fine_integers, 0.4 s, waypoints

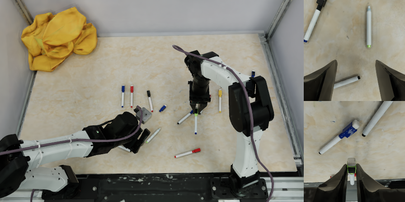R 297 -174 66, -8 0 -100, -10 -100 1, 12. L 184 65 69, 49 -46 -74, -68 -73 0, 60. Camera -162 -22 975, 48 3 -87, 0 -100 -3
29668,-17409,6619,31324,-1537,-1187,1225,18447,6470,6872,25188,-9931,9716,6004

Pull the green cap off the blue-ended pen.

28744,-4919,5684,29699,-10731,-1487,0,18431,6460,6869,25182,-9920,9735,5983
